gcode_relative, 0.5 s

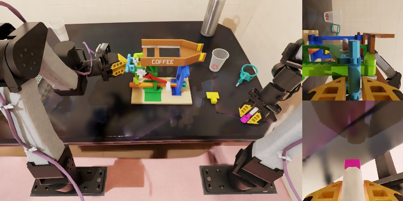R 188 -325 54, -27 38 -89, -82 -58 0, 19. L 360 101 145, 22 -98 0, 0 0 100, 13. Camera -81 11 547, 57 -1 -82, -1 -100 0

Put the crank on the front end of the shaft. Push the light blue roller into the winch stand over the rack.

T1 G91 G1 X0.0 Y0.0 Z0.0 A0.0 B0.0 C0.0 S0.0
T2 G91 G1 X2.2 Y-3.1 Z0.0 A-0.1 B0.1 C0.7 S0.0
